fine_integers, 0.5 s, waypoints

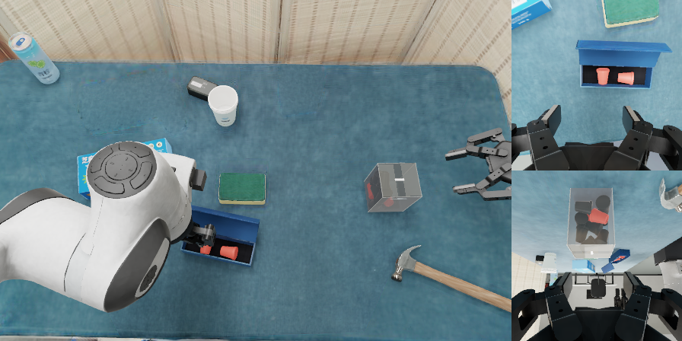R 539 -410 178, -6 86 -50, -100 -7 0, 60. L 387 116 181, 0 0 -100, -15 -99 0, 70. Camera 245 -27 865, 38 2 -93, 4 -100 0
53889,-40954,17777,-16438,15408,9544,5976,38681,11559,18148,-31320,2441,-28,6961

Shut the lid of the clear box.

53851,-40903,17865,-16447,15391,9533,5987,38906,11466,18354,-31327,2418,-26,6981
